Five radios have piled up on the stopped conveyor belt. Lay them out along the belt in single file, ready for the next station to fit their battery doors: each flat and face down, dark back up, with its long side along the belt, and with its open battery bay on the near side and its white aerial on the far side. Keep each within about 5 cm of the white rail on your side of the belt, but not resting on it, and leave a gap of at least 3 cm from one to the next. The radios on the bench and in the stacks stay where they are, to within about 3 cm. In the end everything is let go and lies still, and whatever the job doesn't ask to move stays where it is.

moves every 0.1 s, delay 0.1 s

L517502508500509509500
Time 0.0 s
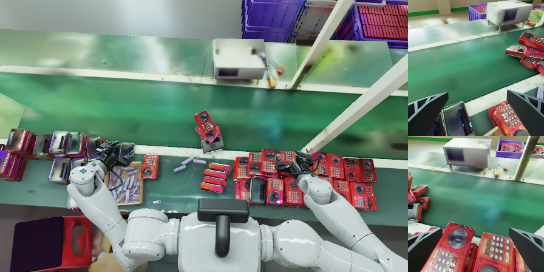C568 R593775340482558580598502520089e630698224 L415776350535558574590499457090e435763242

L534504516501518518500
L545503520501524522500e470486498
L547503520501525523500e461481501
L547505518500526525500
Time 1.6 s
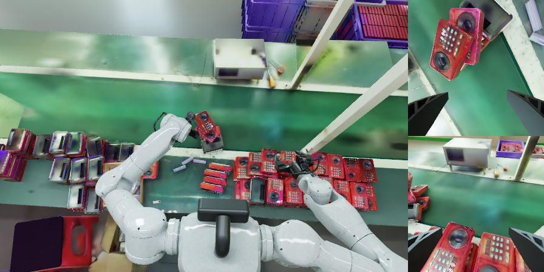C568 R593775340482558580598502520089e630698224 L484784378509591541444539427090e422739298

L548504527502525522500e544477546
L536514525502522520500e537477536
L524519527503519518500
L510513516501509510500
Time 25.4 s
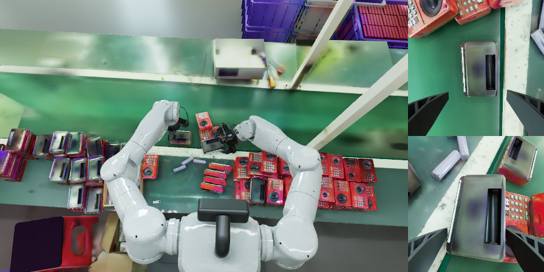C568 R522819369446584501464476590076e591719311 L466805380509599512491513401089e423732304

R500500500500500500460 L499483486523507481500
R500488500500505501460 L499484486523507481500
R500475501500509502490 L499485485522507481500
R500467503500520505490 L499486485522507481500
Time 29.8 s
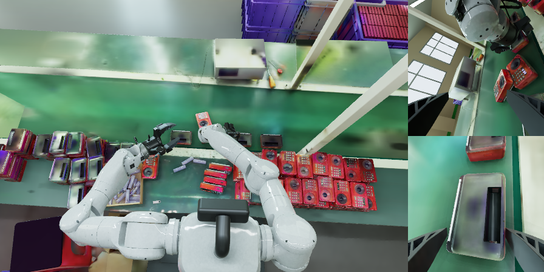C568 R544824378554581522506522403082e557740307 L471781371579518559514588454090e398732264

R479469491500498500500
R475465499499483498500
R483469507499468494500
R480480503496465495500
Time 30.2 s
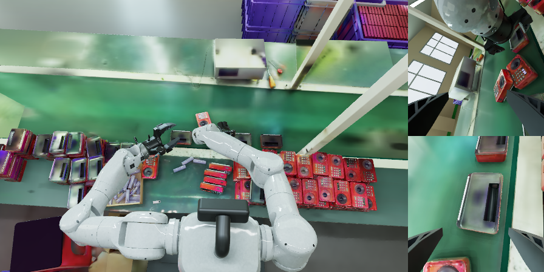C568 R536814375551581528522519404089e562733311 L471781371579518559514588454090e398732264

R476481506497465496500e517481510
R474482509497466497500e513478511
R476483511497465496500
R475486512496466496500
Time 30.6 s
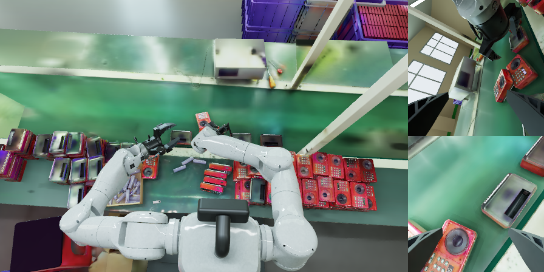C568 R525807378536581546567511427089e568727314 L471781371579518559514588454090e398732264

R474488512496466496500
R473489514497467497500
R474491514497467497500e503480507
R476496516497467496500e499481506
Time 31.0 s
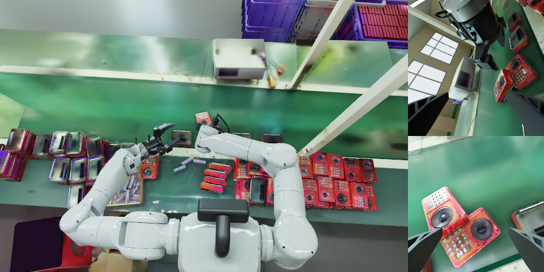C568 R513804382514583554595504469089e571722316 L471781371579518559514588454090e398732264

R478499519497467496500
R483509520497471496500
R489516522498474497500
R497512513499486498500
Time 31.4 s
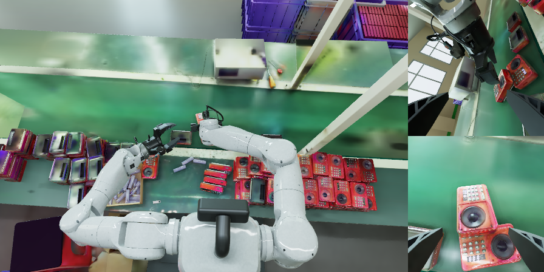C568 R504806389492586550599500516089e569717318 L471781371579518559514588454090e398732264

R503502507
R500498502
R500498502
R500498502
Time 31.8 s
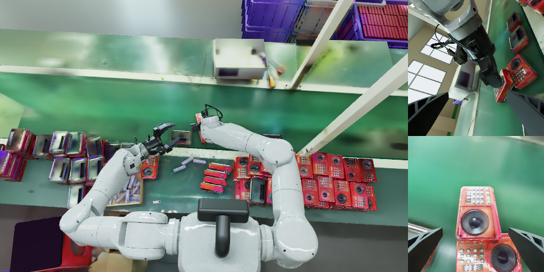C568 R504809391490586549597498523089e567717318 L471781371579518559514588454090e398732264

R500498502
R500499501
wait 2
R500509509500499495500
R500519517501497491500
R498524514500498494500
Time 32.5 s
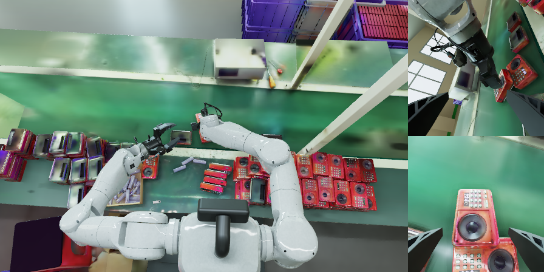C568 R504810394493587550597494524089e563718318 L471781371579518559514588454090e398732264

R499523510
R500518509
R500515506
R500508502
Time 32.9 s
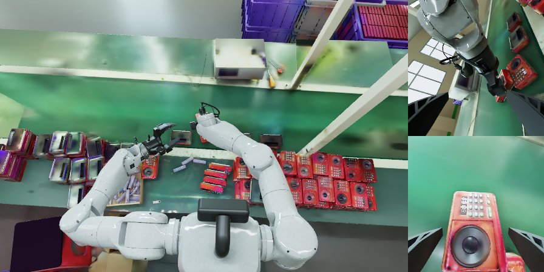C568 R504818399495587549596491525089e552723315 L471781371579518559514588454090e398732264

R501504499
R500502499
R500502499
R500502498
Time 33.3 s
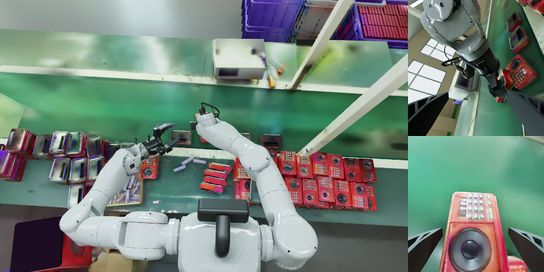C568 R504819399496587549596491525089e550724315 L471781371579518559514588454090e398732264

R501502498
R501502499
hold
hold
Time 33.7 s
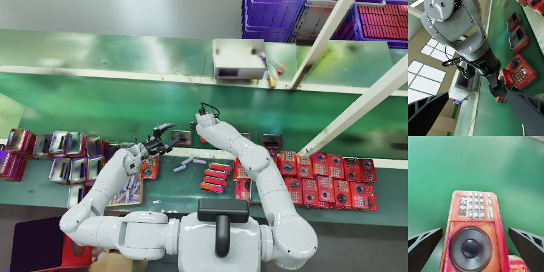C568 R504819399496587549596491525089e550724314 L471781371579518559514588454090e398732264

hold
hold
R499500500500500500460 L511514502499497499500
R500500500500500500460 L522529503497495498500
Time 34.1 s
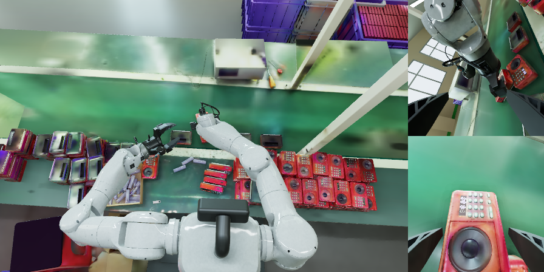C568 R504819399496587549596491525082e550724314 L472782371578518560514588455090e399733264

R500500500500500500460 L532531507497496496500
R501500500500500500460 L532523514498496496500
R500487499498501504460 L520510512499497497500
R500475499495502508460 L509502504
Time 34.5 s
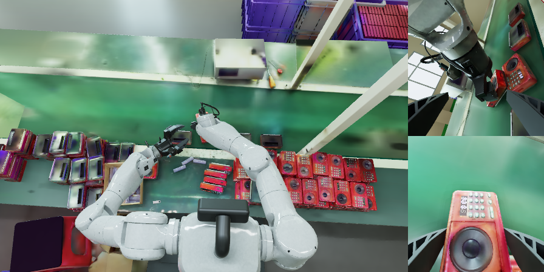C568 R503819398495587548596492525073e551724315 L482793374575518563520586452090e406743265

R499468498490506518490
R497470494485509526490
R496474489483510529490
R495476487484510528490
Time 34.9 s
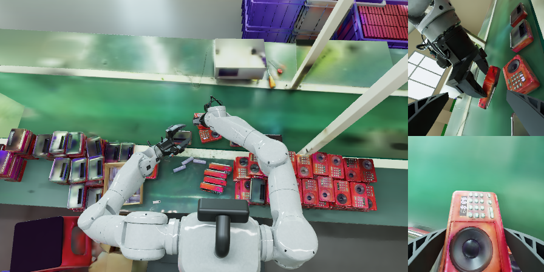C568 R501809395473590535596523515073e565719317 L483793375575518564520586452090e407744266

R493480483483510528490
R493483480482509529490
R493484480483509529490
R494484480483510528490
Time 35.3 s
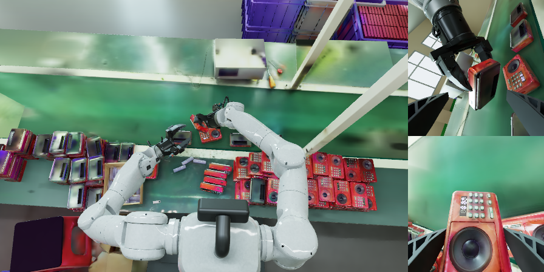C568 R497801387440577520578562494073e578722314 L483793375575518564521585452090e407744266

R493484479482510528490
R493484480482510529490
R493483481482510529490
R494483481482509528490
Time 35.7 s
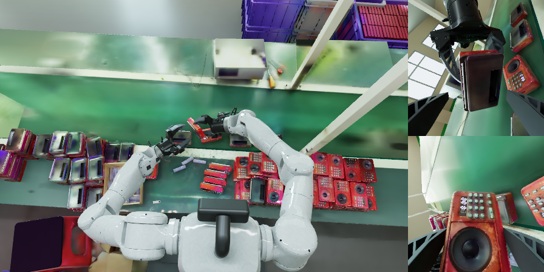C568 R493794378415550515544584467073e586730309 L483793375575518564521585452090e407744266

R497489489490505517490
R500498498498502505490e502509493
R500496503
R499497501
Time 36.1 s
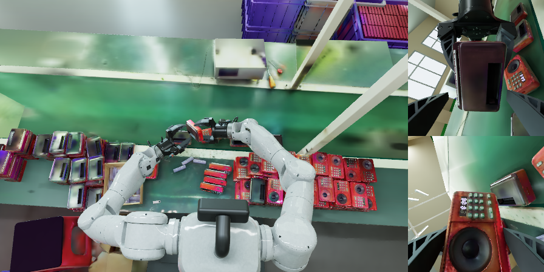C568 R492791375407534516524586455073e588736304 L483793375575518564521585452090e407744266

R499498500
hold
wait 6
L507501507500499502500
L515502515499498504500
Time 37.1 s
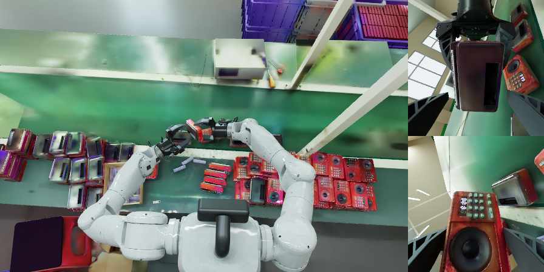C568 R492790375407534516524586455073e588736304 L483793376574518564520585452090e408744266

L517500515
L514500512
L506502507
L502500503
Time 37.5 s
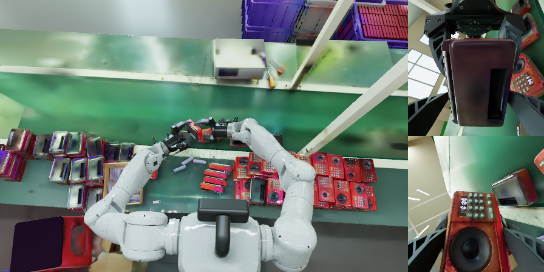C568 R492790375407534516524586455073e588736304 L489794380573521565518586452090e411747269

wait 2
L498501500
hold
L499500500500500500460
L499500500500500500460
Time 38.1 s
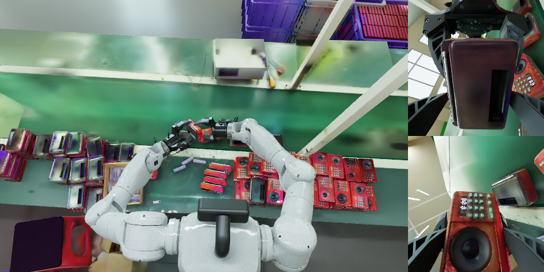C568 R492790375407534516524586455073e588736304 L489794381573521565518586452083e412747270

L499500500500500500460
L500500501500500500460
L500500501500500500460
L500500501500500500460
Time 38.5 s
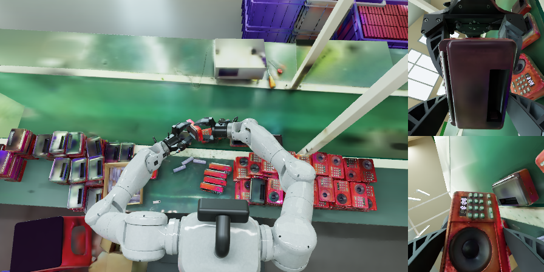C568 R492790375407533516523586455073e588736304 L489794380573521565518586452072e412747270

R501501500499500499517
R501500500499500499517
R516494498500500500515 L500499501
R530488497 L501498500
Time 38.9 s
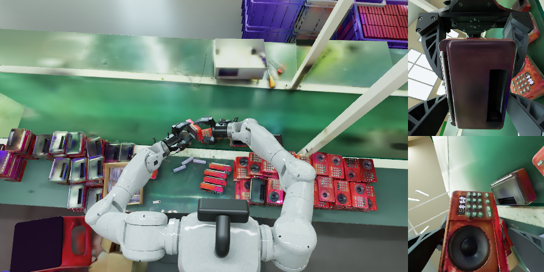C568 R493790374407534515524586455088e590735303 L489795381573521565518586452072e411747270

R546486499501505495500 L482502508492497508490
R552486498502508490500e551489473 L463505517483495516490
R556486498503510489500e549488469 L447501521480493520490
R556490498503511489500 L442502520479493522490
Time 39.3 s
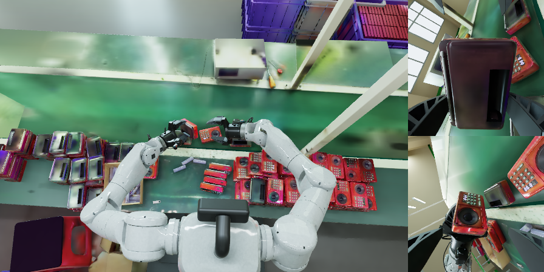C568 R511786373412542523528584454089e605731296 L479798384565543563508578438072e408743273

R556494498502510488500 L440505514478493522490
R556495498502510488500 L440506513477492522490
R555493500502511488500 L441510508477492523490e510491534
R555493499502511488500 L444511506478493523490e516494538
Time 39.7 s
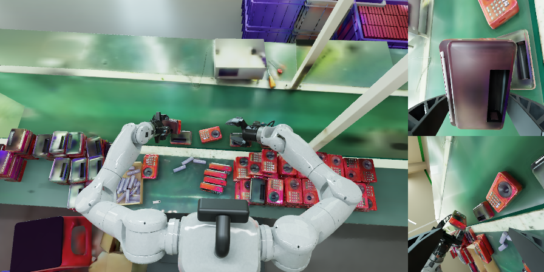C568 R533784372426555537535580451089e619724284 L454804389536581547493552415072e407735283

R532494499502506493500 L449519499477493521490
R510497499 L451524494476492522490
R498499500e499506498 L464528489479493520490
Re498507498 L478530486481494517490
